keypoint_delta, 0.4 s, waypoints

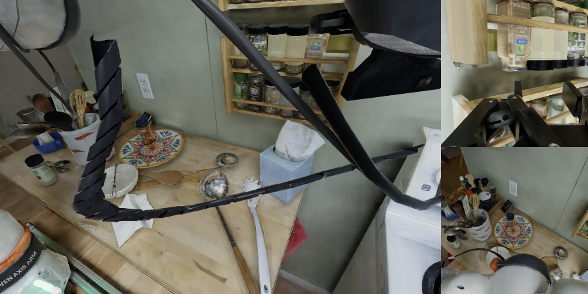R 202 71 467, -12 19 98, -99 0 -12, 50. Camera 525, -5 59 81, 100 8 0

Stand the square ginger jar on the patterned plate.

R530503516503498502494498501
